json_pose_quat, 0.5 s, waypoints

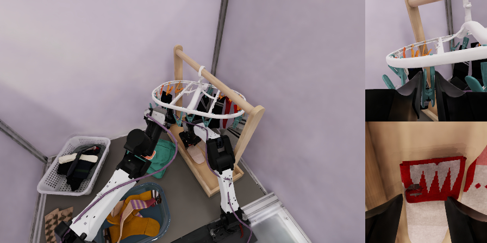R 479 -315 30, 32 9 -94, 13 -99 -5, 58. L 410 -155 468, 70 -64 32, -61 -77 -20, 17. Camera -59 -41 916, 63 -26 -73, -38 -92 0
{"right": {"position": [0.479, -0.315, 0.030], "rotation": [0.037, -0.984, -0.060, -0.165], "gripper": 0.058}, "left": {"position": [0.410, -0.155, 0.468], "rotation": [0.211, 0.518, -0.268, 0.784], "gripper": 0.017}}

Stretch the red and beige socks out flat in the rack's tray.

{"right": {"position": [0.487, -0.316, 0.044], "rotation": [0.025, -0.979, -0.063, -0.195], "gripper": 0.066}, "left": {"position": [0.410, -0.155, 0.469], "rotation": [0.211, 0.519, -0.267, 0.784], "gripper": 0.012}}
